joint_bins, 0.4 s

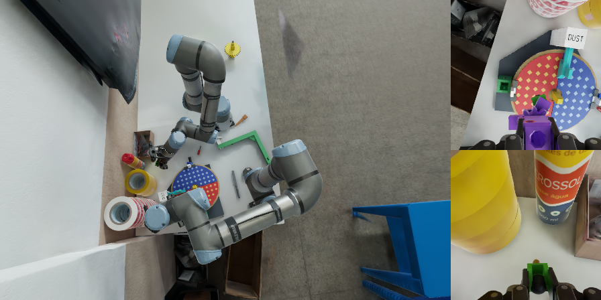R joints -42 -89 -148 -11 65 53, 444 -179 79, 54 -3 -84, -15 -99 -7, 22. L joints -92 -80 -93 -104 85 -3, 379 137 368, -10 -8 -99, 2 -100 8, 27. Camera 219 244 1429, -11 -24 -96, -91 42 0

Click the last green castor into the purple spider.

125 147 125 121 145 125 1 130 125 125 121 119 128 0
